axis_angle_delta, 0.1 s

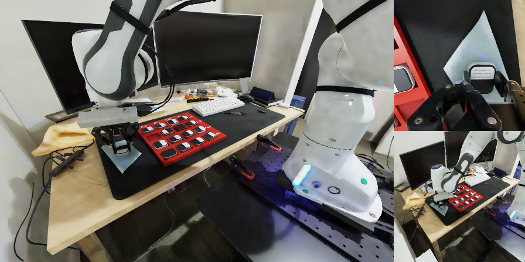R 483 363 36, 2 2 -100, 42 91 2, 41. Camera -3 475 368, 61 -60 -52, -70 -72 1

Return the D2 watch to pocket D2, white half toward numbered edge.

position: -0.5 -2.5 1.8; rotation: -0.09 0.06 0.99 14.0; gripper: 2.8
